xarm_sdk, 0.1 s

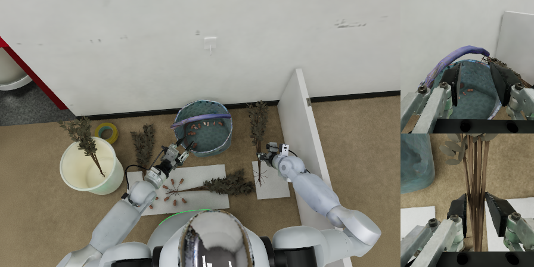R 468 -298 154, 48 24 -84, -8 -95 -32, 22. L 476 50 418, 75 -63 -19, -64 -76 -3, 36. Camera 22 17 1636, 37 -2 -93, -9 -100 -2
right.set_servo_cartesian([467.6, -298.1, 153.8, -159.5, -26.1, -14.0])
right.set_gripper_position(193)
left.set_servo_cartesian([475.7, 49.8, 418.1, -171.8, -79.0, -48.2])
left.set_gripper_position(318)

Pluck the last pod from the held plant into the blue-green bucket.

right.set_servo_cartesian([462.7, -323.8, 101.7, -171.6, -21.9, -0.5])
right.set_gripper_position(0)
left.set_servo_cartesian([475.6, 49.9, 417.9, -172.7, -78.9, -47.4])
left.set_gripper_position(324)
